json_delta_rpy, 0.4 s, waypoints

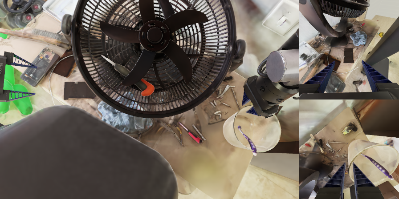R 416 -269 142, -7 -9 -99, -64 -76 11, 25. L 162 380 156, 42 -73 -53, -87 -50 0, 89. Camera 150 -57 868, 19 10 -98, 48 -88 0

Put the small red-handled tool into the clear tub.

{"right": {"position": {"x": -13.6, "y": 4.0, "z": 50.0}, "rotation": {"roll": -0.5, "pitch": -2.8, "yaw": 6.7}, "grip": 0.25}, "left": {"position": {"x": 1.0, "y": 0.0, "z": 0.0}, "rotation": {"roll": -0.2, "pitch": -0.1, "yaw": -0.2}, "grip": 0.87}}
